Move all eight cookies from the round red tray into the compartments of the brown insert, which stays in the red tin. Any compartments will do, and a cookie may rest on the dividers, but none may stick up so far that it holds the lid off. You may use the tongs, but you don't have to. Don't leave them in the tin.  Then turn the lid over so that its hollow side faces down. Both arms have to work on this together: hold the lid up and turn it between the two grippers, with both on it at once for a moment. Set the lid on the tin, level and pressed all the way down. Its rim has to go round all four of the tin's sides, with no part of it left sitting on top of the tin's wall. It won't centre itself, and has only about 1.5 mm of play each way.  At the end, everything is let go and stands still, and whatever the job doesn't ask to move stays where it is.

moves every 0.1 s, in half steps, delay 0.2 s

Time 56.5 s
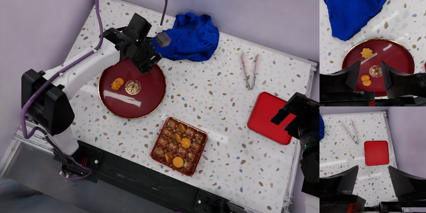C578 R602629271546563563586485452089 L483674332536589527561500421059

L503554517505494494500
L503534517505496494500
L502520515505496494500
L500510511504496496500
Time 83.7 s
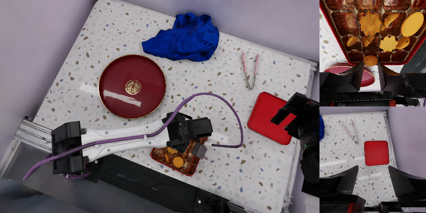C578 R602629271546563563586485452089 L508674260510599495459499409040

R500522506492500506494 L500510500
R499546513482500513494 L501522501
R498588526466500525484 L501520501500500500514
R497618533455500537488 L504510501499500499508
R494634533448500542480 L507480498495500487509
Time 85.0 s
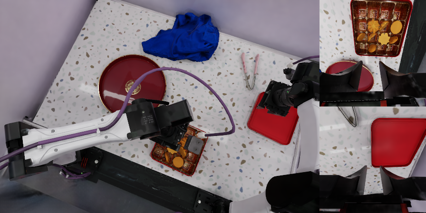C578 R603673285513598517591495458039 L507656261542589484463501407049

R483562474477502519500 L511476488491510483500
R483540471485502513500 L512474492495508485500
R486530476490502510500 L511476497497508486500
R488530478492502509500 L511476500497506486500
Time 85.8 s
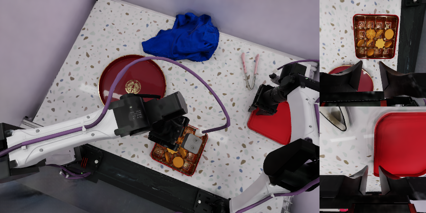C578 R602689285501600502591500458033 L508652259550583476460497408049

R492516479490502507500 L504496501
R492514479490502507500 L503498503
R492514479490502507500
R492512479492502506500
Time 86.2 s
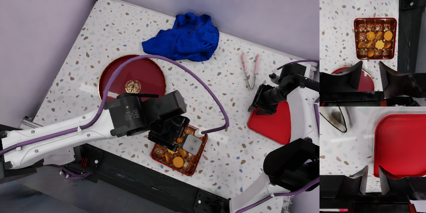C578 R602689285501600503591500458033 L509650258553581475459498409049

R492510482492502506500
R494506486494500503500
R494502492
R497500494
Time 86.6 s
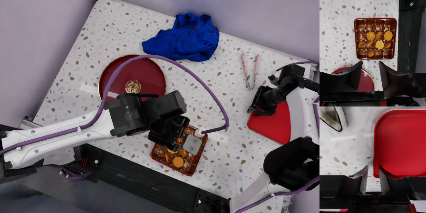C578 R601691284499600501590501457033 L509650258553581475459499409049

R498498496
hold
R500496500
R500496503 L499504501
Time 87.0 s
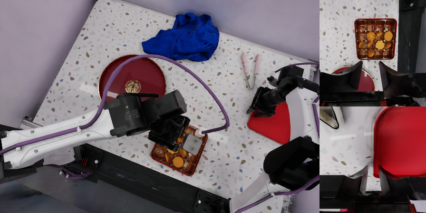C578 R601691283499600500590501457033 L509649258553581475459499409049

R500496503 L499504501
R500496503 L499504501
R500496503 L499504501
R500496503
R500496503
R500498503500500500493
R500500503500500500493
R500500503500500500469
R502500504503500500474
R502500504503500500485
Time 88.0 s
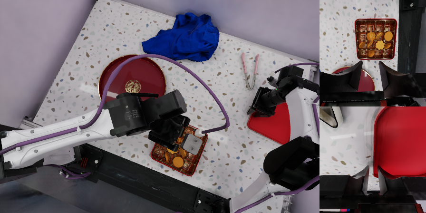C578 R601691282498600499590501457021 L509649258553581475459499409049

R502500504
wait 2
R501486501 L495506506490490505500
R500472500 L490508510482480508500
R494436500506504503499 L482512519468466514500
R492402503512508505499 L478516518455456519500
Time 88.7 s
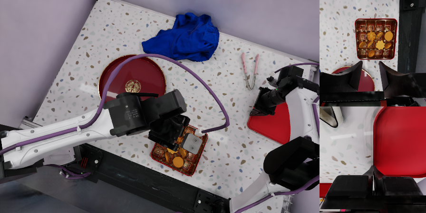C578 R601691282498600499590501457002 L509649259553581475460498408049

R479362508526520513499 L476514514446450521500
R471330511540532518499 L476510508441446522500
R462314511550542522499 L478504504440446521500
R457314512553546525499 L479500499438446519500
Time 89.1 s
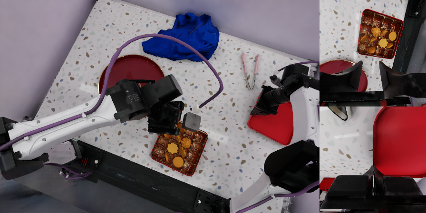C578 R598683283493600503588507454002 L506652266553581475483481403049

R449332508551546531499 L480496501436446519500
R444350508549544535499 L480494501436446519500
R445358512548544536499 L483490503434446518500
R450352519552544535499 L483488501434446518500
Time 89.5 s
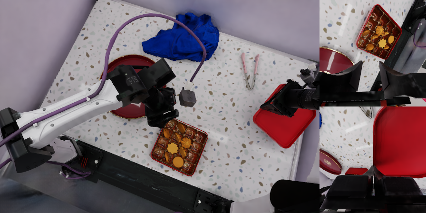C578 R593656284487594530575529441002 L502654270553580471514458410049

R449342529558546535499 L485484502434446518500
R447340530562546533499 L487482505433446517500
R435352535564548534499 L488480508433446517500
R427362541565548533499 L489478509433446517500
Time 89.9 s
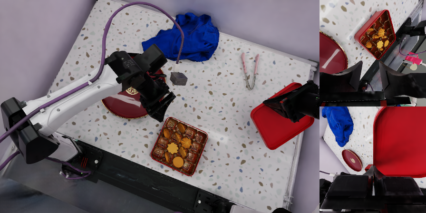C578 R584637284482583552555552435002 L499654274555576466542440432049

R409386552566548534499 L489474512431446515500
R392398564571548533499 L489472515430446514500
R387422570571550533499 L488470519428446513500
R388430577572556531499 L488468522428448513500
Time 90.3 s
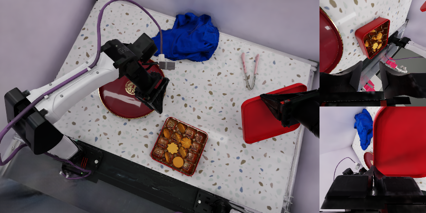C578 R571623285486566574531574440002 L496653279559572463562430465049

R394434579575560531499 L490468523428448513500
R398430580579564532499 L490466523430448511500
R404424577581568534499 L488466527428448510500
R409416571584570536499 L486464533425450507500
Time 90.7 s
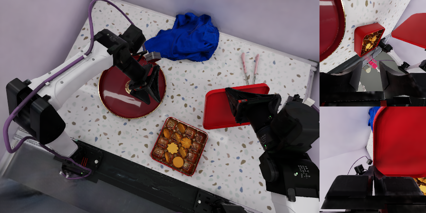C578 R546625291491549587511587452002 L494650286565566462572431503049

R415414568584572539499 L486466539422450507500
R420426560579570541499 L485466543421450506500
R446432543568564538499 L486466542422450504500
R470428529561554537499 L486464542422450504500
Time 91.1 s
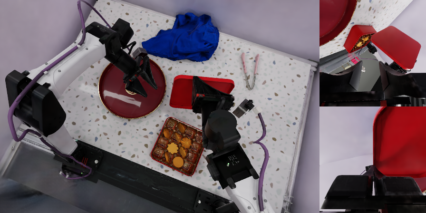C578 R524624300507524597495597476002 L491648294572559463570441541049

R505418513548542531499 L488466543422452502500
R519412506541530527499 L489468547419452499500
R520416502532520521499 L491472548419452499500
R511426500528514517499 L492474550419454496500
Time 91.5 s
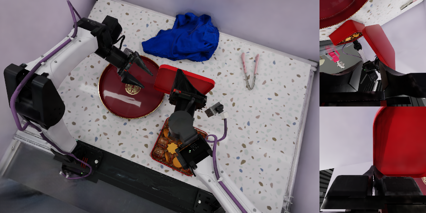C578 R516625305524509597485599495002 L488646303579551466557460572049

R506440500522510515499 L495476541430460496500
R503446500519508512499 L498484531440468494500
R497456500515504511499 L501490514456480495500
R497474500510502507499 L503492503469488493500
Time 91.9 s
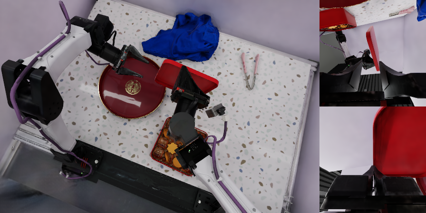C578 R518620306530503595480598504002 L486643311585543471539485591049

R497492500 L504492496477494492500
R497504500 L504494493481496494500
R496508502 L502494491484498494500
R496508502 L501494490486498492500
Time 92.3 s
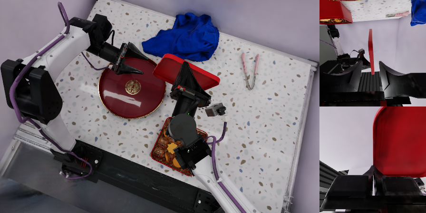C578 R518614306532498595476597511002 L486643314587541472533494594049

R497506500 L501496490487500493500
R497506500 L501496493490500496500
R497504500 L501496496494500497500
R497504500
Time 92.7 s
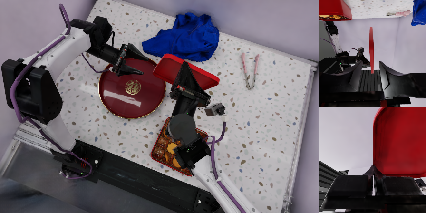C578 R518614306532498595476597510002 L486642313588537471532498595049

R497504500
R497504500
R500504500 L500504497
R500504500
